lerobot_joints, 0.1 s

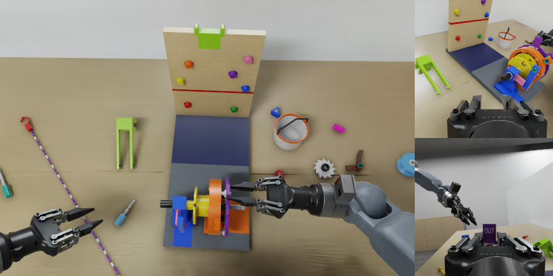R joints -36 35 -24 89 64 21 -61, 381 -52 181, 5 100 8, 99 -4 -11, 24. L joints 15 18 53 -123 -74 -2 28, 333 247 169, 48 -68 -56, -72 -67 20, 36. Camera 152 1 913, 45 0 -90, 0 -100 0
{"right_j1.pos": -35.7, "right_j2.pos": 34.5, "right_j3.pos": -24.2, "right_j4.pos": 88.5, "right_j5.pos": 64.4, "right_j6.pos": 21.4, "right_j7.pos": -61.3, "right_grip.pos": 23, "left_j1.pos": 14.7, "left_j2.pos": 17.9, "left_j3.pos": 52.7, "left_j4.pos": -123.1, "left_j5.pos": -73.6, "left_j6.pos": -1.7, "left_j7.pos": 28.5, "left_grip.pos": 35}

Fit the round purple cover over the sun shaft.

{"right_j1.pos": -36.3, "right_j2.pos": 34.3, "right_j3.pos": -24.0, "right_j4.pos": 89.0, "right_j5.pos": 63.0, "right_j6.pos": 24.0, "right_j7.pos": -60.9, "right_grip.pos": 0, "left_j1.pos": 14.7, "left_j2.pos": 17.9, "left_j3.pos": 52.7, "left_j4.pos": -123.1, "left_j5.pos": -73.6, "left_j6.pos": -1.7, "left_j7.pos": 28.5, "left_grip.pos": 35}
